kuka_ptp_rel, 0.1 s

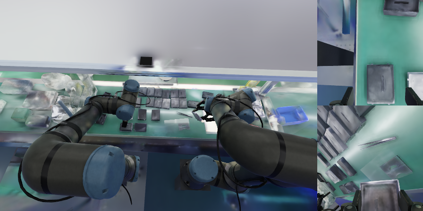R joints -102 -89 -135 -62 135 18, 320 -264 122, -4 71 -70, -63 -56 -54, 54. L joints -92 -80 -138 -63 103 -93, 280 168 82, -17 26 -95, 98 0 -18, 75. Camera -135 -45 1023, 49 1 -87, 4 -100 1

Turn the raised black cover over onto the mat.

R: PTP_REL {A1 -0.25, A2 1.23, A3 -0.43, A4 -3.30, A5 2.84, A6 2.03}
R: GRIP(43.6)
L: GRIP(74.3)
